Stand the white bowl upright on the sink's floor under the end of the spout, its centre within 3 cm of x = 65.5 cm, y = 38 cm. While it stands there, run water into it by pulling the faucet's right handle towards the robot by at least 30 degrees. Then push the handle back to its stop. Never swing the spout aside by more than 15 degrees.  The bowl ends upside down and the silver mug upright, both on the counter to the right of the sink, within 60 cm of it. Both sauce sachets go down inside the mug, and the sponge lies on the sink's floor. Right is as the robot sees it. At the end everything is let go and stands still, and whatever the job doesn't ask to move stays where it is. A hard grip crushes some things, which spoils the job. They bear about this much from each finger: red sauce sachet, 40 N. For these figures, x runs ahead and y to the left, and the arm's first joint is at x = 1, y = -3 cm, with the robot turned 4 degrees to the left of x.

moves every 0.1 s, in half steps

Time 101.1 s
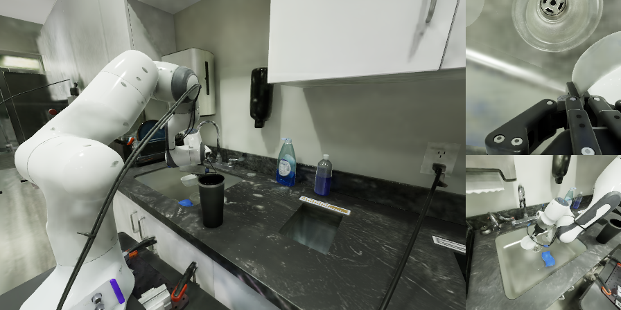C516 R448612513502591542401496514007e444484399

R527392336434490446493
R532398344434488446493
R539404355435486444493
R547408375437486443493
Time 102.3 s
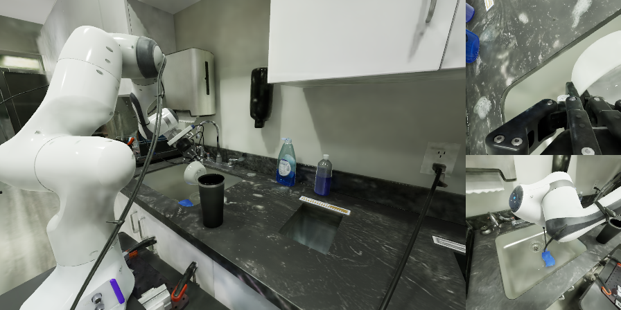C516 R463578469570560461429555457007e421471395

R582428477438484441493
R600436469442484442493
R611444460445484445493
R631460450452486450493
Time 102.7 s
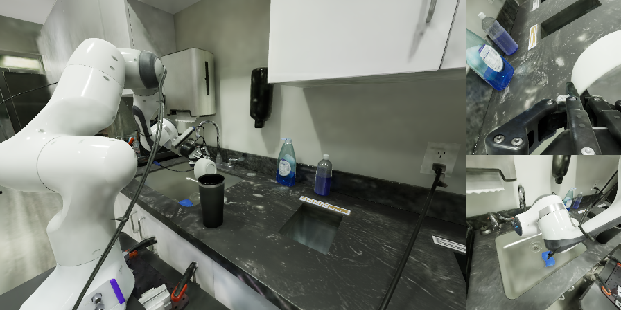C516 R476572462584528454446553434007e419478401

R643470439455486453493
R648484432462486457493
R645494429465486460493
R625510439471486467493
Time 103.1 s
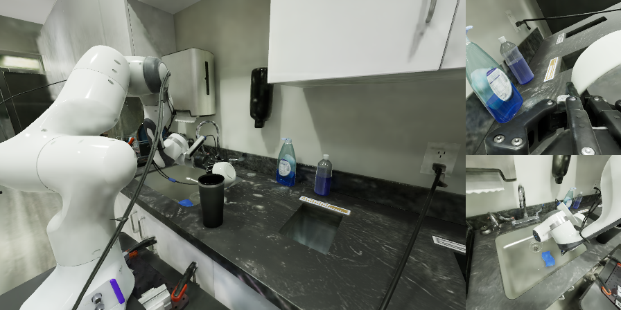C516 R497574450589504454457545422007e422483404

R608524450478486471493
R580536470486486478493
R558544486495488484493
R538540500503488486493
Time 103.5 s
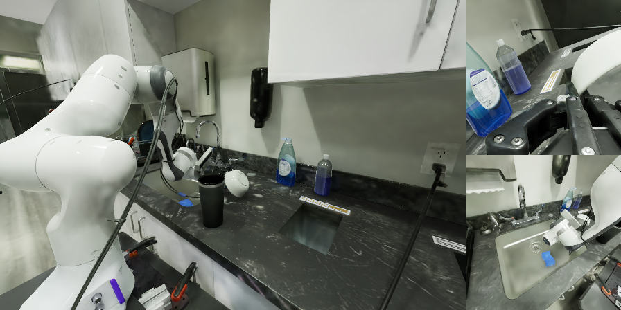C516 R507582442589493456461538416007e426489408

R526532511506488489493
R521518518508490490493
R519508524508490490493
R519502524510492491493
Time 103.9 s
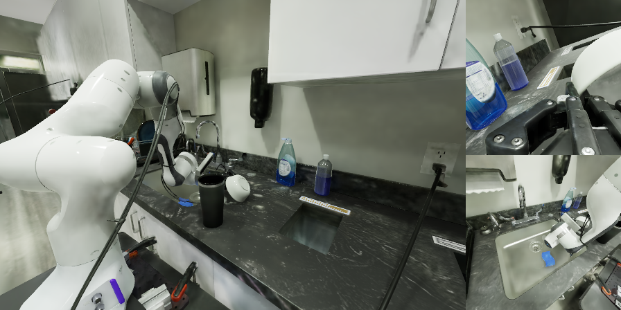C516 R508586441590492457463538415007e426492409

R518504523510492491493
R516504520510492491493
R516502520510492491493
R516502520510492491493
R516502520510492491493
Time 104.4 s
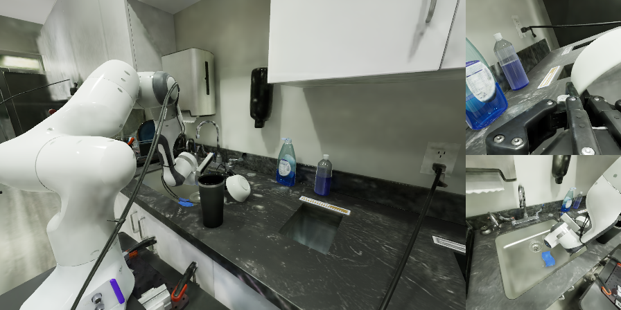C516 R508586442590491457463538415007e426492410

R516502520510492491493
R513502517507492492493
R509502511506494496493
R504502508
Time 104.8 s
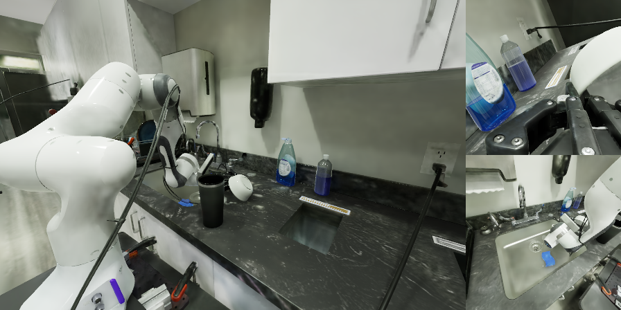C516 R510586443591489459467542416007e426494410

hold
hold
hold
hold
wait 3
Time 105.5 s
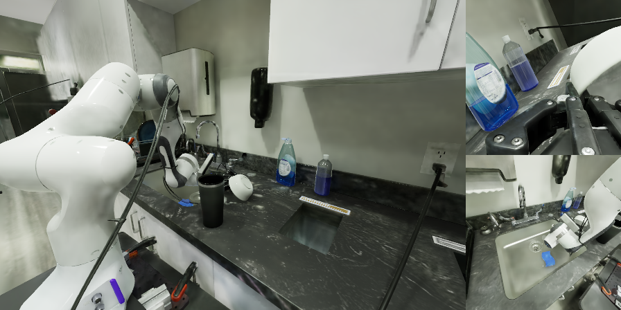C516 R510586444591489460468543416007e426494411

R500502500499500502514
R501502498499500502508
R501502498499500502508
R500490494
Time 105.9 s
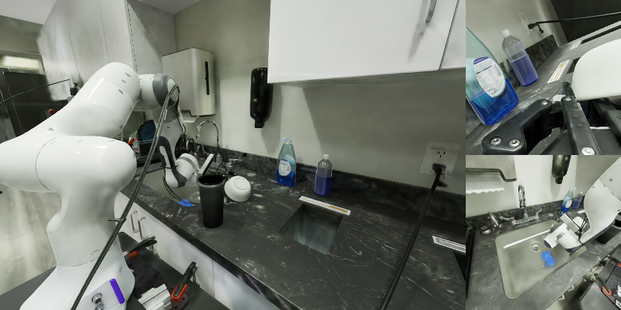C516 R510588445591491460468543416015e426494411

R501488492
R501488492
R499488491
R498488493
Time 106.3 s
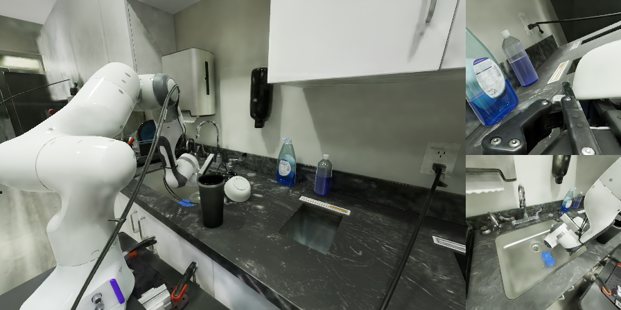C516 R511588445591491460467543416015e426494411

R498488493
R498490495
R497494497
R496500499497500503500
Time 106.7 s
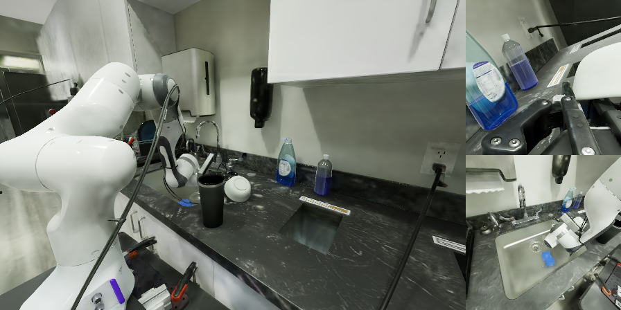C516 R511587444591490460467543416015e426494411

R496504501495500509500
R493512502492498518500
R492518504491498526500
R492528506489496538505
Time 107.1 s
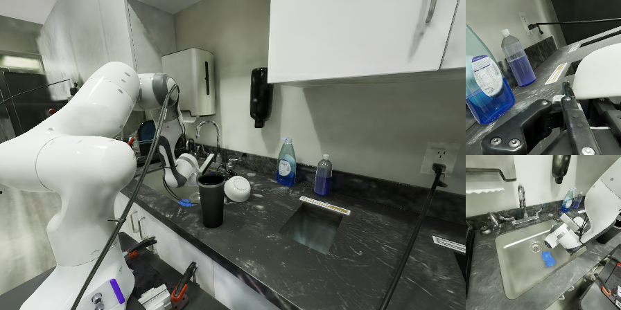C516 R510588444592492461466536413016e426493410

R492534504489496545505
R493536502489498551506
R494536500488498553500
R492536499488498553500
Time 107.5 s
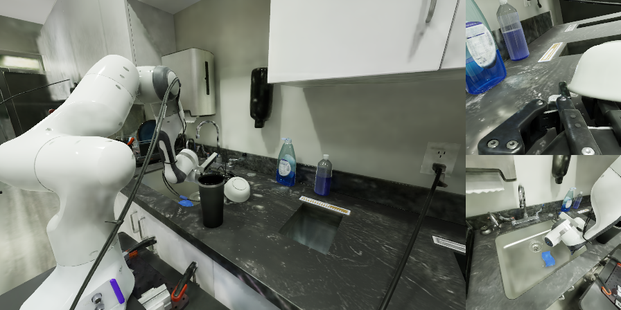C516 R509592445592508462461522410022e428488407

R487536500489498551500
R480532502488498547500
R475530506490498541500
R464524511495498532505
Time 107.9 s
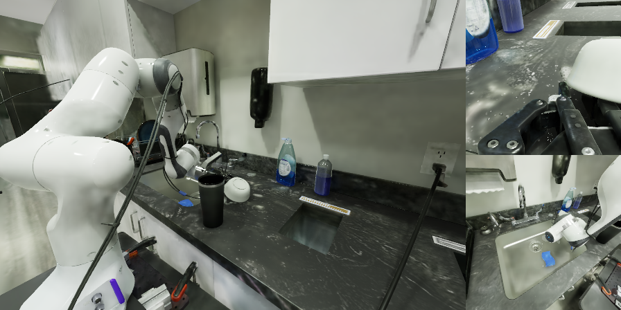C516 R508595446590521462459509409022e431484404

R459518515497500527505
R451510519500500519506
R445502524501500515500
R445484525502502511511
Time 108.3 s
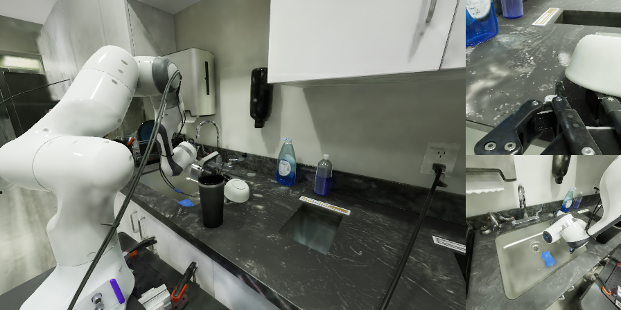C516 R501597448588528462460503409030e430482402

R442464527503502510510
R442434527504506512524
R441410524507508515516
R440390520514514526530
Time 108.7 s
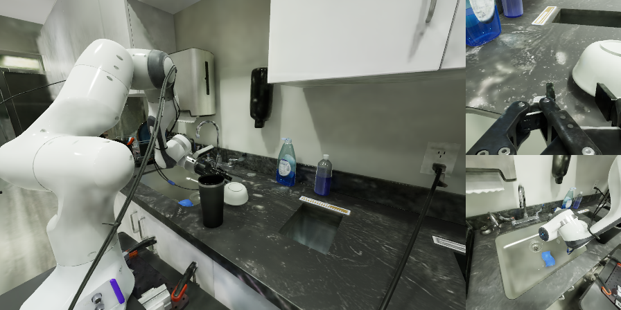C516 R493589452586533461458503409053e427477399

R440380513519520536521
R440378507525524549524
R444382502530528559514
R453400503531526557516
